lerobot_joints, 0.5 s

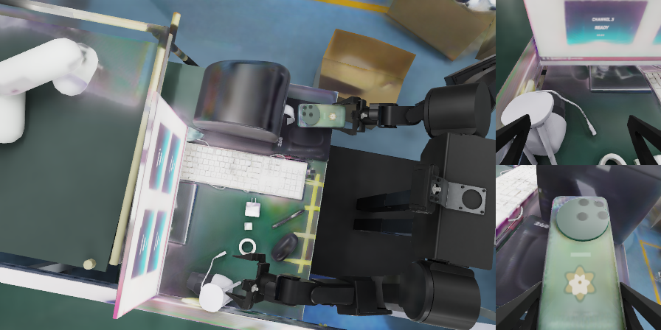R joints 46 36 16 -126 -5 -26 14, 199 -263 85, 89 4 -46, 17 -96 24, 75. L joints 0 -9 10 118 13 -4 -54, 429 280 191, 91 1 -42, 1 -100 0, 100. Camera 424 126 1260, 2 -15 -99, -98 -19 1
{"right_j1.pos": 46.5, "right_j2.pos": 35.7, "right_j3.pos": 15.7, "right_j4.pos": -125.9, "right_j5.pos": -5.1, "right_j6.pos": -26.3, "right_j7.pos": 13.6, "right_grip.pos": 75, "left_j1.pos": -0.1, "left_j2.pos": -9.2, "left_j3.pos": 9.7, "left_j4.pos": 118.3, "left_j5.pos": 12.8, "left_j6.pos": -3.7, "left_j7.pos": -54.4, "left_grip.pos": 100}

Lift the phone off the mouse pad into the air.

{"right_j1.pos": 46.2, "right_j2.pos": 41.4, "right_j3.pos": 19.5, "right_j4.pos": -121.8, "right_j5.pos": 8.4, "right_j6.pos": -21.3, "right_j7.pos": 6.0, "right_grip.pos": 34, "left_j1.pos": -0.2, "left_j2.pos": -9.2, "left_j3.pos": 9.7, "left_j4.pos": 118.3, "left_j5.pos": 12.8, "left_j6.pos": -3.7, "left_j7.pos": -54.4, "left_grip.pos": 100}
